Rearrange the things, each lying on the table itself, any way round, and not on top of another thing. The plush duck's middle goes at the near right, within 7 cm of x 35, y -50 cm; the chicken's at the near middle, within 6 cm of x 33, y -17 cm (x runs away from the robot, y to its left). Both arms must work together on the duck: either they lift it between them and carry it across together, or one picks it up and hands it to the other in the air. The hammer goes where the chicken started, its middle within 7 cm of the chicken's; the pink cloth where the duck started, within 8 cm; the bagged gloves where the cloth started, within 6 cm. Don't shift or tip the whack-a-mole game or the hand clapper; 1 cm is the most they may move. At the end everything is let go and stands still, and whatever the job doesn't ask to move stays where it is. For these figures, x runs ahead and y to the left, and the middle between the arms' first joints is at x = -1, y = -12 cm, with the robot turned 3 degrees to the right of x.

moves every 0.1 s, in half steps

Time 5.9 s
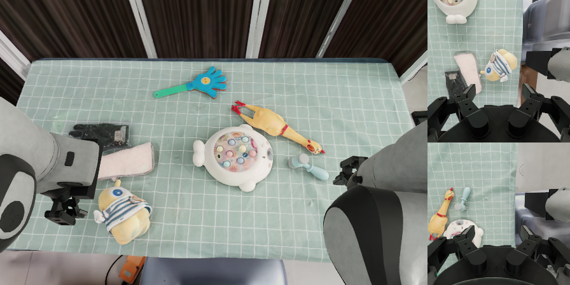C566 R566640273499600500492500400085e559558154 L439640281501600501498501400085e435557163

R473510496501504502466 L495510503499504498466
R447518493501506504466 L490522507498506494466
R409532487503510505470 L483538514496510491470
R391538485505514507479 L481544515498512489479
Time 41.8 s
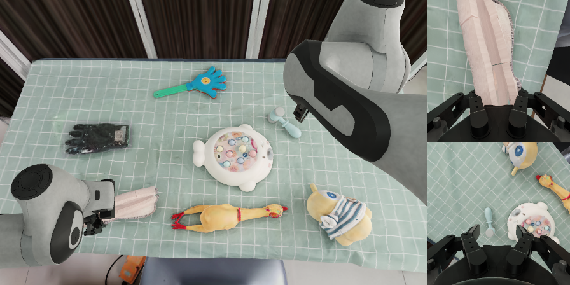C566 R566657338500600500425500434068e562556224 L425702280500600500515500401050e431550210

L500552493
L500544507
L501534504
L501514502
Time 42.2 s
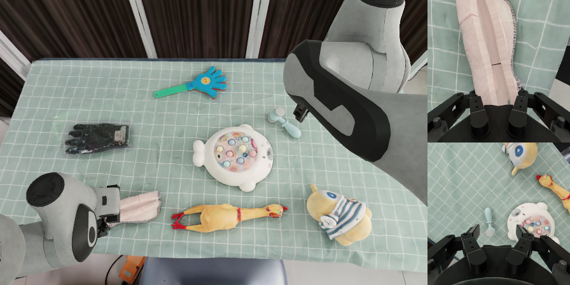C566 R566657338500600500425500434068e562556224 L425711279500600500514500401050e436553223

L498504501
L498500501500500500535
L500500500500500500535
L500500500499500498532
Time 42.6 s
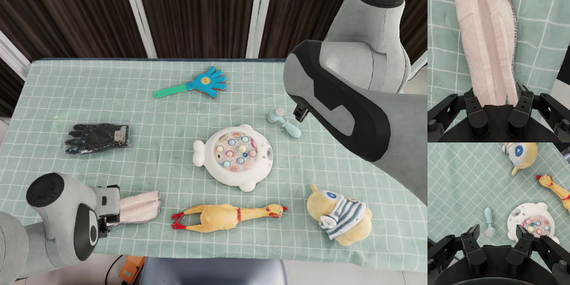C566 R566657338500600500425500434068e562556224 L425711279500600500514500401067e436553223

L500500500499500498522
L500500500500500500513
hold
hold
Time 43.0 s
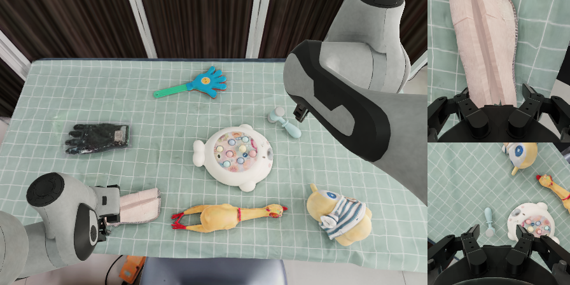C566 R566657338500600500425500434068e562556224 L425711279500600500514500401085e436553224

hold
hold
hold
hold
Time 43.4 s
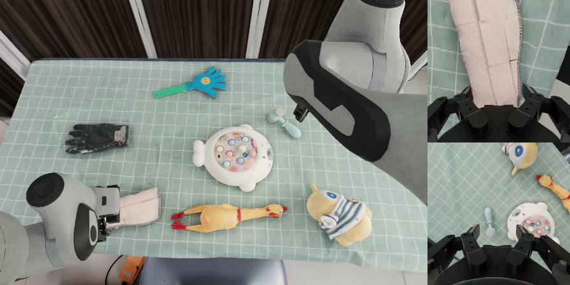C566 R566657338500600500425500434068e562556224 L425711279500600500514500401085e436553224

hold
hold
hold
hold
L500476500
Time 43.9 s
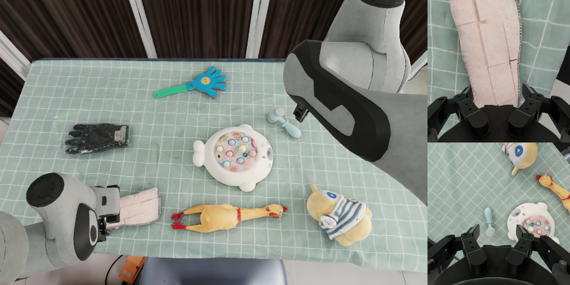C566 R566657338500600500425500434068e562556224 L425711279500600500514500401085e435553221

L500450500
L501412504
L500394510
L504424555
